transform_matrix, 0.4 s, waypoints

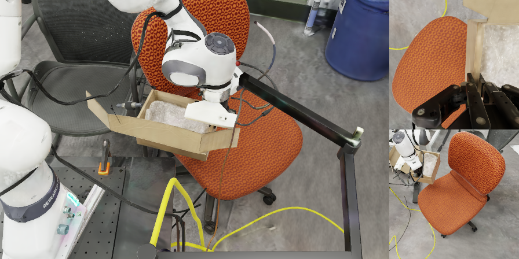R 316 -416 761, 12 0 -99, 27 96 3, 10. Camera -351 -372 1575, 62 1 -78, 1 -100 -1
matrix: -0.956 0.266 0.122 0.316 0.268 0.963 0.000 -0.416 -0.118 0.033 -0.992 0.761; gripper: 0.010

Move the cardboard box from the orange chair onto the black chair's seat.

matrix: -0.954 0.288 0.084 0.343 0.286 0.958 -0.032 -0.234 -0.090 -0.007 -0.996 0.789; gripper: 0.000
